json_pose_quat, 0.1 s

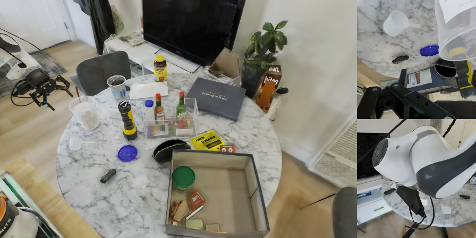R 376 296 179, 9 -74 -67, 99 -1 14, 88. Camera 130 -470 743, 58 40 -71, 58 -81 2
{"arm": {"position": [0.376, 0.296, 0.179], "rotation": [0.327, 0.670, 0.623, -0.239], "gripper": 0.088}}

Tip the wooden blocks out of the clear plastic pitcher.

{"arm": {"position": [0.383, 0.301, 0.181], "rotation": [0.348, 0.672, 0.615, -0.224]}}
